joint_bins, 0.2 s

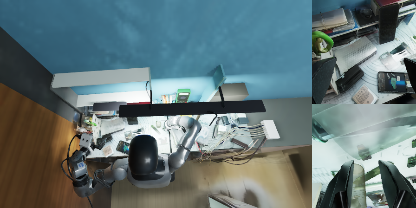R joints -106 -53 131 -5 -108 -16 -19, 251 -115 32, 4 27 -96, -99 15 0, 30. L joints 38 65 105 -36 -67 85 -51, 161 274 258, 76 -30 -58, -36 -93 1, 82. Camera -25 -38 1046, 42 -2 -91, -6 -100 -1

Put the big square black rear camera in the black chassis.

132 140 127 135 137 121 133 91 128 128 128 128 128 128 128 255
